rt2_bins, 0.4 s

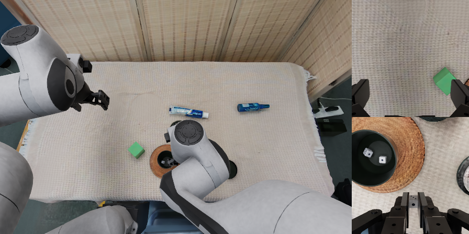R 250 -11 128, -5 1 -100, 40 -92 -3, 10. L 393 317 278, -1 0 -100, 10 -99 0, 85. Camera 133 3 876, 37 3 -93, 6 -100 -1

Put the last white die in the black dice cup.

0 130 151 125 127 123 120 254 128 128 128 128 128 128 0
